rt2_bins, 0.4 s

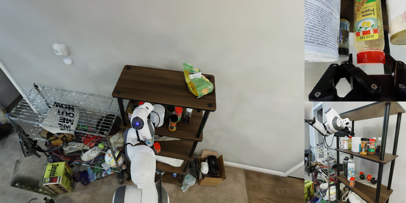R 742 174 486, 81 16 -56, -20 98 0, 69. Camera -20 -75 1469, 63 15 -76, 23 -97 0

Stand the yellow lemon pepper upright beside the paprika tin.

0 128 127 128 128 128 127 62
